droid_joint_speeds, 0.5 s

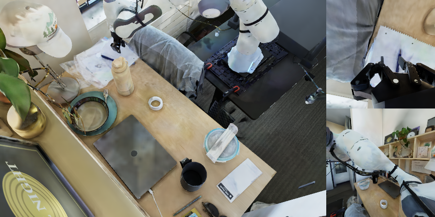R joints -22 39 -28 -95 22 130 7, 486 -488 100, 2 -1 -100, 92 40 2, 44. Camera 930 389 1219, -29 -34 -89, -75 67 -1

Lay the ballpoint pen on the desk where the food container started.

[-0.14, 0.33, 0.06, 0.55, 0.03, -0.21, 0.06, 0.48]
